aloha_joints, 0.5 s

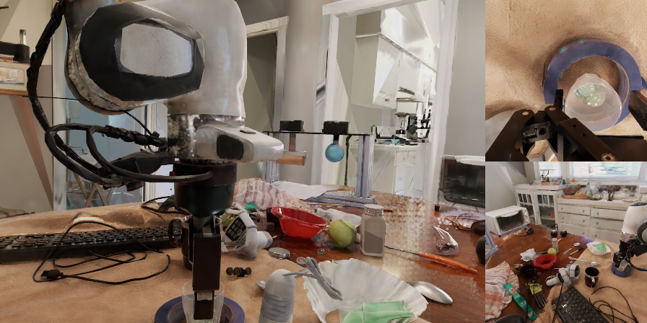R joints -10 8 -3 -155 -2 163 22, 399 -86 48, 0 0 -100, 54 84 0, 65. Camera 173 -394 249, 67 73 -9, 74 -67 4
[-0.171, 0.134, -0.047, -2.699, -0.034, 2.848, 0.380, 0.78]

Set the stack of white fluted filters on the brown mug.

[-0.174, 0.036, -0.059, -2.561, 0.019, 2.615, 0.273, 0.78]
